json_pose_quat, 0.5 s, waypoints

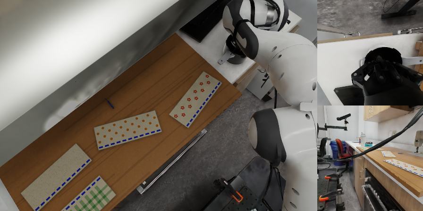R 544 -525 47, -2 -1 -100, 10 99 -2, 20. Camera 325 141 907, 28 -26 -93, -68 -73 0
{"arm": {"position": [0.544, -0.525, 0.047], "rotation": [0.010, -0.051, -0.999, 0.007], "gripper": 0.020}}

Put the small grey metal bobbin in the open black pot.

{"arm": {"position": [0.552, -0.520, 0.038], "rotation": [0.002, -0.033, -0.999, 0.001], "gripper": 0.000}}
